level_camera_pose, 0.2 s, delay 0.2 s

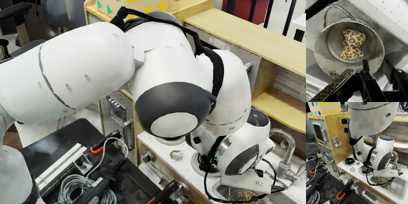R 273 861 631, 6 99 13, -97 2 25, 27. Camera 958, 0 63 77, 100 0 0
R568715408506599513403502525027

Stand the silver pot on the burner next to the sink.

R563712406502599512402500519028
